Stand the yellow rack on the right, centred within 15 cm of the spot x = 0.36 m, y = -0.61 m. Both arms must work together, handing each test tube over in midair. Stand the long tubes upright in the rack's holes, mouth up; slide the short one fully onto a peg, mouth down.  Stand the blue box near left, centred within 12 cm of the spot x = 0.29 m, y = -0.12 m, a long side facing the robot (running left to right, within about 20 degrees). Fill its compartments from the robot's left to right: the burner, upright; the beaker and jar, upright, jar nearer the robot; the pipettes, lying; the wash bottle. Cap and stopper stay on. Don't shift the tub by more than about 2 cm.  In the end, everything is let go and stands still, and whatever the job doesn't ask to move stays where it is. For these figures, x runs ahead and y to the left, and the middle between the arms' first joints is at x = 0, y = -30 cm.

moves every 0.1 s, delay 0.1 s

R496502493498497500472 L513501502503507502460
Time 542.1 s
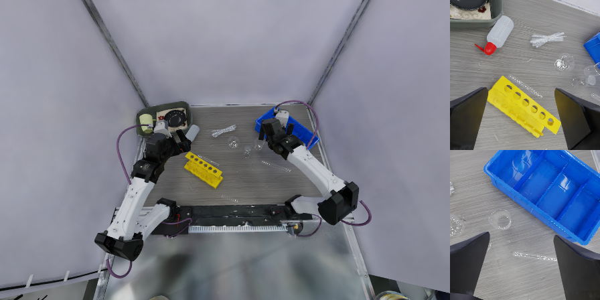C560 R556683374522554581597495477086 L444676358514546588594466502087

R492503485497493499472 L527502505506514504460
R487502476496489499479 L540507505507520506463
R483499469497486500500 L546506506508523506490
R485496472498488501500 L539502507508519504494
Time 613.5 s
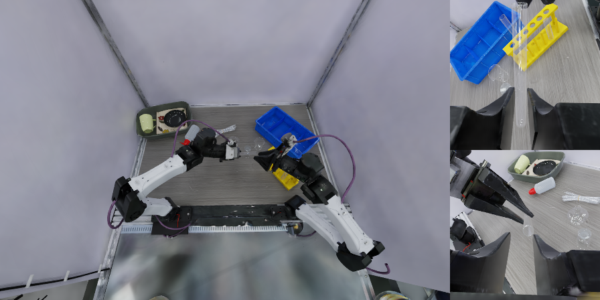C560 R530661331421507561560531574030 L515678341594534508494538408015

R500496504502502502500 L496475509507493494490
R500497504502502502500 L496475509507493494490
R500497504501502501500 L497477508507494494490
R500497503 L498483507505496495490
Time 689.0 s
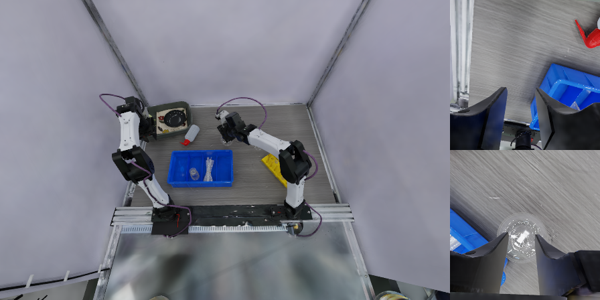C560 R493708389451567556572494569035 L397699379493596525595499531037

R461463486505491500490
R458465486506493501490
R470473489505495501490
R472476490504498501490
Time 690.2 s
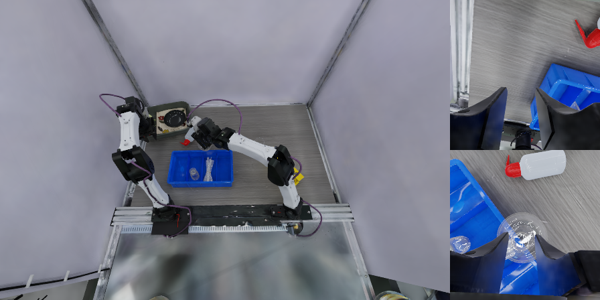C560 R461697373442565550558489581035 L397699379493596525595499531037

R472483480501499504490
R468483478500498504490
R473483482500498504490
R473485479499496504490
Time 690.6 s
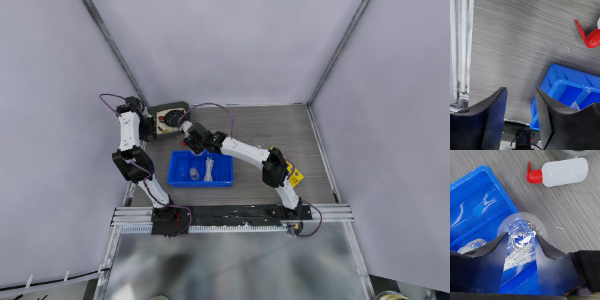C560 R452698365440565546554491584035 L397699379493596525595499531037

R474486477498495503490
R470486473498494503490
R474486477498495504490
R474489471497493503490
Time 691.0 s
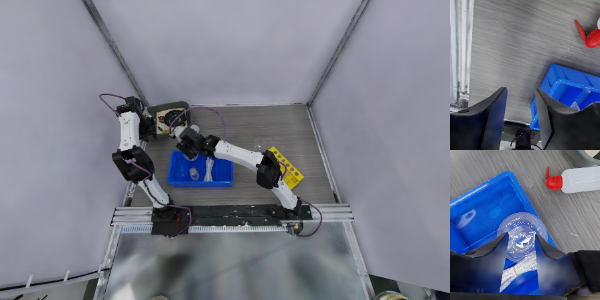C560 R444698358437566542549492587035 L397699379493596525595499531037

R476491470495492503490
R474489472495491504490
R476489474495492504490
R479488476496493504490
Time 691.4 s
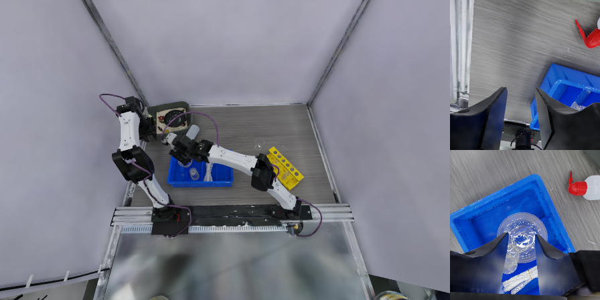C560 R437701350435568535543494590035 L397699379493596525595499531037

R482486481497494504490
R484484485498495505490
R486482488498496505490
R488482490499497505490
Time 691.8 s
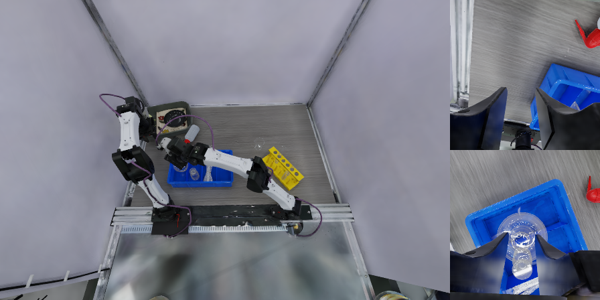C560 R432702345433568529537497593035 L397699379493596525595499531037

R488482490499497505490
R489483490499497505490
R489483490499497505490
R489483491499497505490
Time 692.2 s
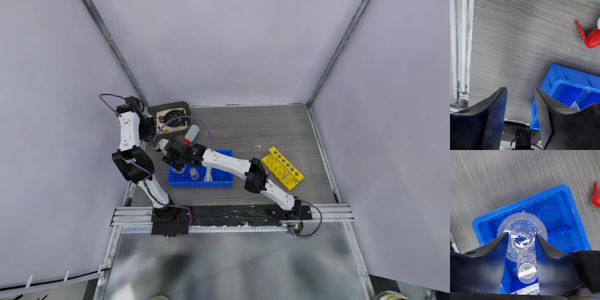C560 R429702343432568527535498593035 L397699379493596525595499531037

R492482493499498505490
R494482495499498505490
R496482496499499505490
R497481497499499505490
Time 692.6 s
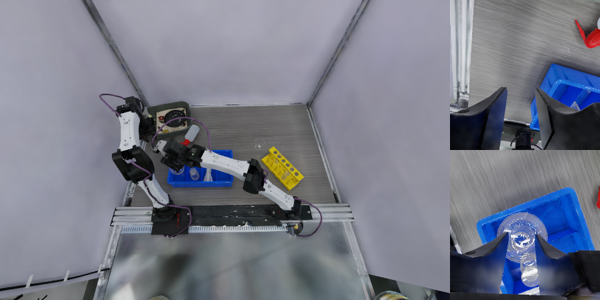C560 R428702341431568526534498594035 L397699379493596525595499531037

R497482497499499505490
R497482497499499505490
R497482498500499504490
R498482499500500504490
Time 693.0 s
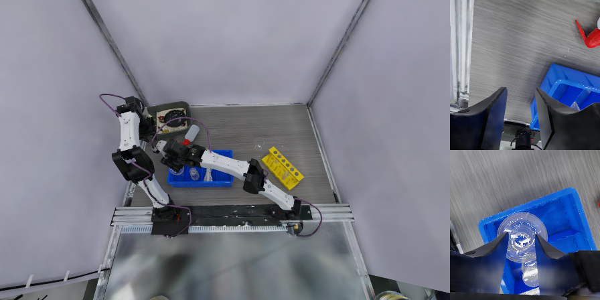C560 R427702341431568525533499594035 L397699379493596525595499531037

R498484500501500504490
R499493500
R501497500
R501497500
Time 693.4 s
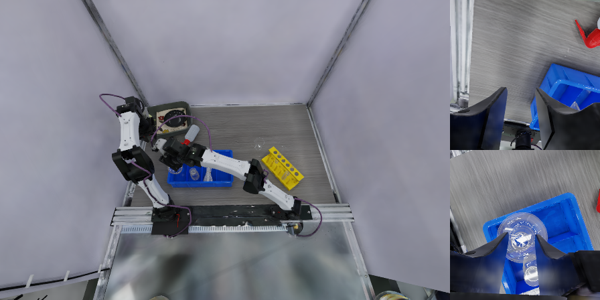C560 R427699341429566525533500594035 L397699379493596525595499531037

R501498500
R500497500
R500494500
R499490500
R499490500
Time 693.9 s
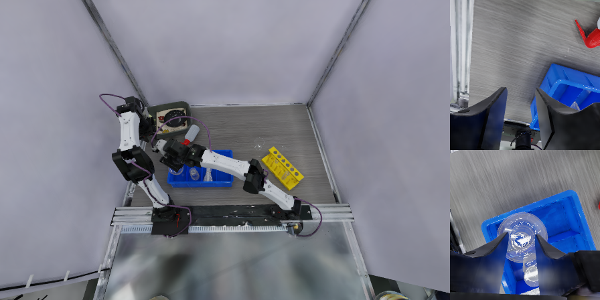C560 R427700341430567525533500594035 L397699379493596525595499531037

R500492500
R500496500
hold
R500504500
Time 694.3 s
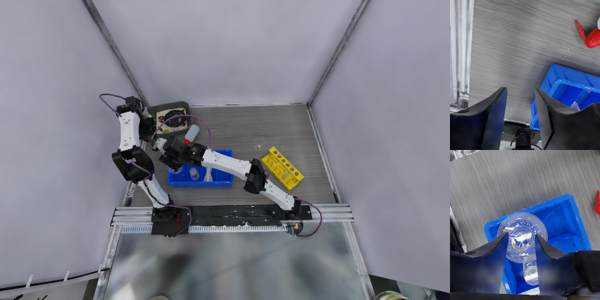C560 R427697341428564525533500594035 L397699379493596525595499531037

R500506500
R500506500
R500506500
R500506500
R496515501500500501490
R491525502501500504490
R492537501501500503490
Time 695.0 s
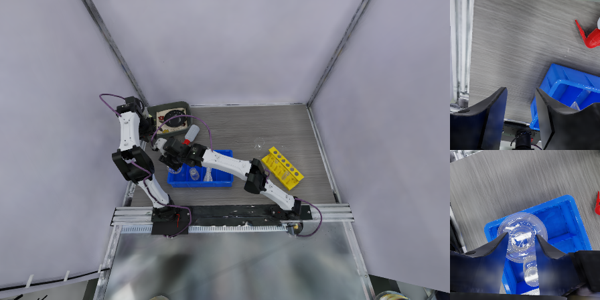C560 R427699341428565525533500594035 L397699379493596525595499531037

R493533502501501504490
R491512502502501506490
R491501503502501508490
R492496503502501508490
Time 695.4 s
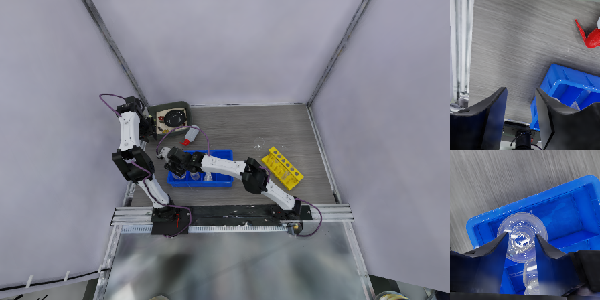C560 R427716340431568524533500594035 L397699379493596525595499531037

R495500503502501506490
R496500503502501505490
R497499503501501504490
R498498502501500503490
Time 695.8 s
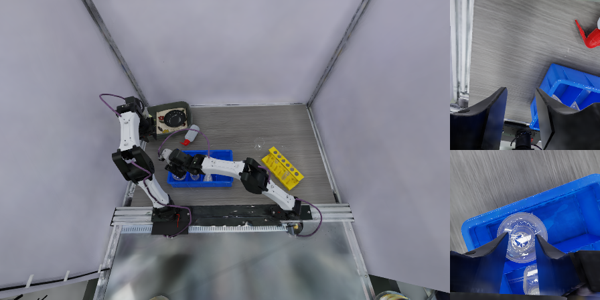C560 R427720340429566524533500594035 L397699379493596525595499531037

R498497502
R499498502
R500501502500501501490
R500503502
